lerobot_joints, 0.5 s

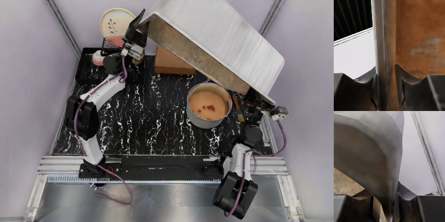R joints -29 41 9 70 -9 36, 255 -387 338, 75 -22 62, 4 -92 -38, 15. L joints -27 106 88 77 22 28, 420 43 538, 26 -55 79, -15 -83 -53, 21. Camera -176 -18 937, 48 -1 -88, -2 -100 0
{"right_j1.pos": -28.6, "right_j2.pos": 41.0, "right_j3.pos": 8.8, "right_j4.pos": 70.3, "right_j5.pos": -9.4, "right_j6.pos": 36.2, "right_grip.pos": 18, "left_j1.pos": -26.9, "left_j2.pos": 106.1, "left_j3.pos": 87.8, "left_j4.pos": 77.3, "left_j5.pos": 21.9, "left_j6.pos": 28.2, "left_grip.pos": 24}

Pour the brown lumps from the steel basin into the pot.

{"right_j1.pos": -26.3, "right_j2.pos": 41.5, "right_j3.pos": 7.4, "right_j4.pos": 80.7, "right_j5.pos": -5.1, "right_j6.pos": 35.2, "right_grip.pos": 0, "left_j1.pos": -27.1, "left_j2.pos": 106.2, "left_j3.pos": 91.5, "left_j4.pos": 81.4, "left_j5.pos": 24.7, "left_j6.pos": 26.1, "left_grip.pos": 0}
